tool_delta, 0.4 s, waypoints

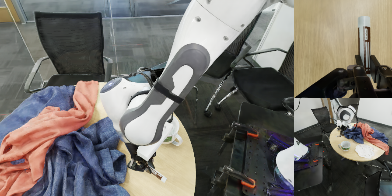R 18 644 296, 32 92 -24, -59 -1 -81, 15. Camera 723, 1 71 71, 100 -1 0

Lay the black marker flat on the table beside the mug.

R472508548500509501485
